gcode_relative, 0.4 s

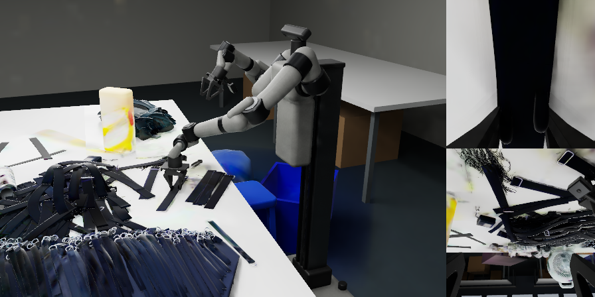R 278 -258 318, 57 0 -82, 4 100 3, 89. L 485 -38 14, 0 0 -100, -85 52 0, 35. Camera 951 1681 823, -34 -88 -34, -93 36 0

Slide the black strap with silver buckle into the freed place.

T2 G91 G1 X-0.2 Y-1.3 Z-0.6 A0.2 B0.0 C-0.1 S58.5
